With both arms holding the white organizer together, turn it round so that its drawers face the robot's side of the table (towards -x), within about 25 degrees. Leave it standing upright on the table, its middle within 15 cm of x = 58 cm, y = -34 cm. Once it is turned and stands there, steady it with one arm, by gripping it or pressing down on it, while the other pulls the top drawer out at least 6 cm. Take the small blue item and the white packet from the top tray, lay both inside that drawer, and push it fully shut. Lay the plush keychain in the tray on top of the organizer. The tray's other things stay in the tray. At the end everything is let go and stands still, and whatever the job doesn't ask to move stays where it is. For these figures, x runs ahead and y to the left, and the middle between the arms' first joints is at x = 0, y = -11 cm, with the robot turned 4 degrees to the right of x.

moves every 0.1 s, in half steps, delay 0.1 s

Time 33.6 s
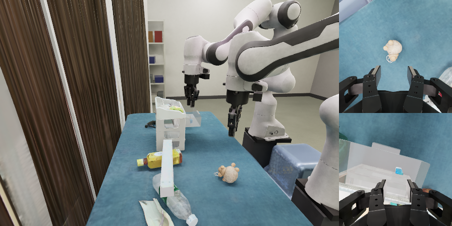C520 R526571473500600500535500406034e633461498 L558574396500600500452500412045e642483315

R455490528501420498500
R454492525501422498500
R453496524500422500500
R452504521498422499500
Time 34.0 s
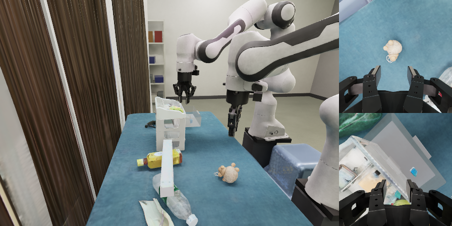C520 R516568479500600501586501449034e626462496 L558574396500600500452500412045e642483315

R450508517498424499500
R455514513498438499500
R462514510500448500500
R477516506500468500500
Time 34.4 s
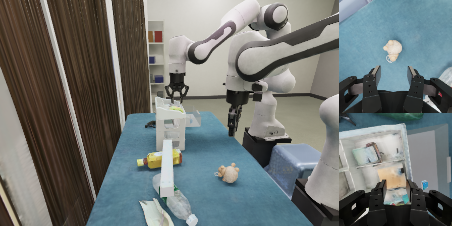C520 R506570482500600500600500498034e618463494 L558574396500600500452500412045e642483315

R486518503500484500500
R496520502500494500500
R496518502
R502514501
